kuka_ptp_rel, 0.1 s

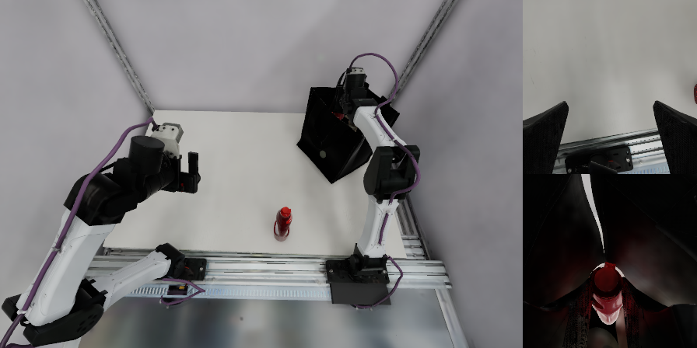R joints 3 123 110 -20 11 7, 601 -298 200, 84 -13 -53, -16 -99 0, 29. L joints -31 53 80 -68 -17 -13, 199 235 323, 76 -13 -63, -18 -98 -1, 86. Camera -119 11 855, 51 1 -86, 2 -100 0

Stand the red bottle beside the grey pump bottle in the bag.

R: PTP_REL {A1 0.03, A2 0.01, A3 -0.31, A4 0.40, A5 0.02, A6 0.01}
R: GRIP(0.0)
